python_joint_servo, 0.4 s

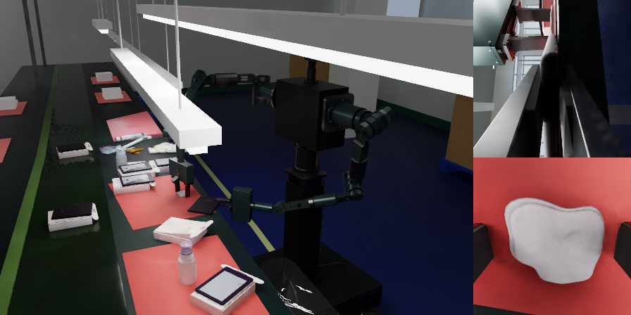R joints 1 77 126 60 -54 46 21, 579 -261 17, 0 0 -100, 19 -98 0, 78. L joints -68 -112 129 -76 44 -17 78, 465 -101 6, 69 -73 0, 0 0 -100, 8. Torso joints 25. Base. Camera 1286 1515 883, -46 -82 -34, -87 49 0
right.servo_j([0.013, 1.350, 2.196, 1.045, -0.947, 0.804, 0.370])
right.gripper.move(0.078)
left.servo_j([-1.190, -1.951, 2.246, -1.326, 0.772, -0.294, 1.358])
left.gripper.move(0.008)
torso.move(0.025)
base.move(0.000, 0.000, 0.000)

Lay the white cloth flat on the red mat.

right.servo_j([0.025, 1.351, 2.191, 1.047, -0.940, 0.806, 0.368])
left.servo_j([-1.188, -1.950, 2.253, -1.340, 0.774, -0.273, 1.343])
left.gripper.move(0.000)
